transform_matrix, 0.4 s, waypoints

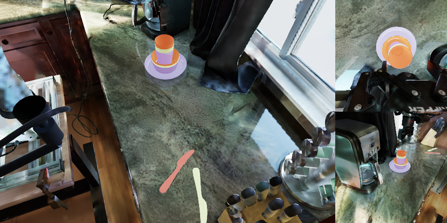R 558 50 216, 2 3 -100, 0 100 3, 88. Camera 337 -672 679, 20 57 -80, 94 -34 -1
matrix: -1.000 0.001 0.016 0.558 0.002 0.999 0.032 0.050 -0.016 0.032 -0.999 0.216; gripper: 0.088

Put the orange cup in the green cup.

matrix: -1.000 -0.002 -0.001 0.546 -0.002 1.000 0.003 0.046 0.001 0.003 -1.000 0.219
